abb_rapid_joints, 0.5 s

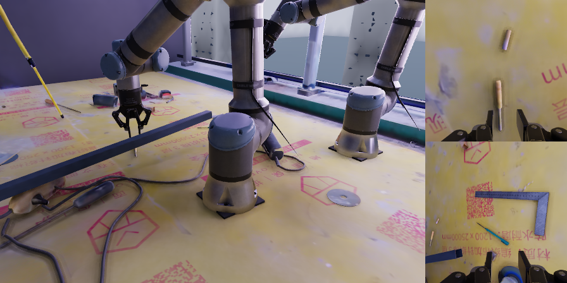R joints -77 -81 -115 -53 116 22, 481 -188 284, 20 50 -84, -1 -86 -51, 34. L joints -59 -94 -124 -52 89 50, 444 393 71, -1 -2 -100, -34 -94 2, 31. Camera -581 729 477, 77 -51 -39, -55 -84 0
T_ROB_R: MoveAbsJ [-76.5,-81.4,-114.9,-53.3,116.3,21.9], vmax, fine, tool0;
T_ROB_R: g_MoveTo 34.1;
T_ROB_L: MoveAbsJ [-59.4,-94.4,-124.4,-52.2,89.3,50.4], vmax, fine, tool0;
T_ROB_L: g_MoveTo 31.2;

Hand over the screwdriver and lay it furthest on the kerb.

T_ROB_R: g_MoveTo 34.5;
T_ROB_L: MoveAbsJ [-59.1,-94.3,-125.2,-50.5,90.2,51.3], vmax, fine, tool0;
T_ROB_L: g_MoveTo 31.4;
